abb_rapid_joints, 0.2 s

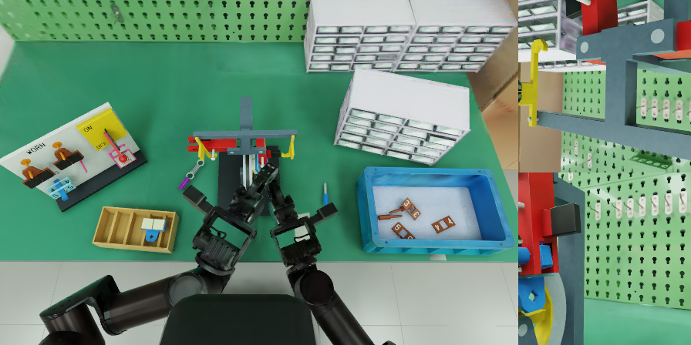R joints 4 -15 34 -104 -100 -14 -2, 505 -33 184, 92 39 0, 0 0 -100, 14. L joints -21 31 -65 -127 111 -41 20, 464 -40 317, 86 -51 0, 0 0 100, 0. Camera 138 -19 990, 43 1 -90, 2 -100 0
T_ROB_R: MoveAbsJ [4.2,-15.5,33.9,-104.5,-100.1,-14.0,-2.4], vmax, fine, tool0;
T_ROB_R: g_MoveTo 14.3;
T_ROB_L: MoveAbsJ [-20.9,30.7,-64.5,-126.7,110.7,-41.2,20.3], vmax, fine, tool0;
T_ROB_L: g_MoveTo 0.0;

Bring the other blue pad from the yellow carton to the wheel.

T_ROB_R: MoveAbsJ [4.2,-15.4,34.0,-104.2,-100.4,-14.0,-2.0], vmax, fine, tool0;
T_ROB_R: g_MoveTo 30.3;
T_ROB_L: MoveAbsJ [-21.1,33.4,-64.2,-128.0,111.4,-39.8,21.5], vmax, fine, tool0;
T_ROB_L: g_MoveTo 40.0;
